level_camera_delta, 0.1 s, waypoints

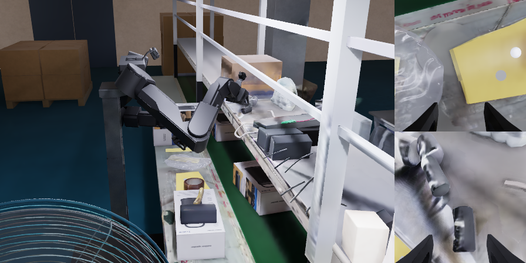R 213 495 1755, 54 64 55, 72 0 -70, 51. L -73 846 2060, 40 92 -5, -12 -1 -99, 44. Camera 1011, 0 34 94, 100 0 0

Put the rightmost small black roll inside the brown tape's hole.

R508518505499502501501 L500500500500500500501
